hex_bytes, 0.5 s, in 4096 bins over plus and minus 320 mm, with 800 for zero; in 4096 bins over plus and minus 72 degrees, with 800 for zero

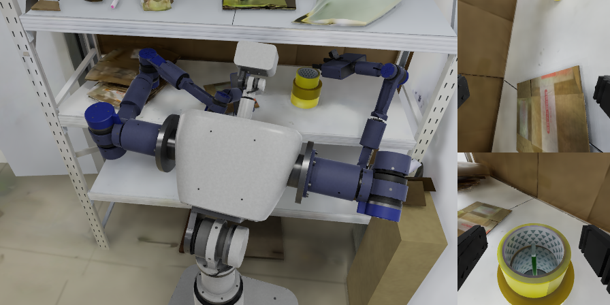R 353 774 1319, -61 32 73, 77 0 64, 59. L 92 858 1254, 40 46 79, 13 83 -55, 81. Base. Camera 981, 0 69 73, 100 0 0

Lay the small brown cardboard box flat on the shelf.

done
